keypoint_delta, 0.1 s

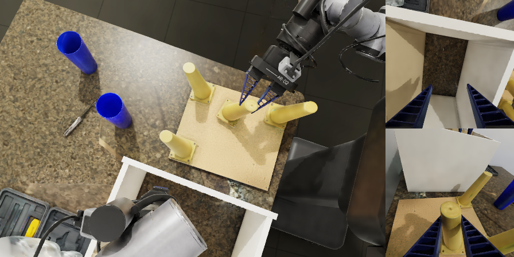R 133 701 198, -56 35 -75, -83 -23 51, 33. L -73 612 -55, -12 99 7, 16 -5 99, 63. Camera 852, 0 98 20, 100 0 0

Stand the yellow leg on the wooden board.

R501507499472492518527507484 L496506500504501501507500491
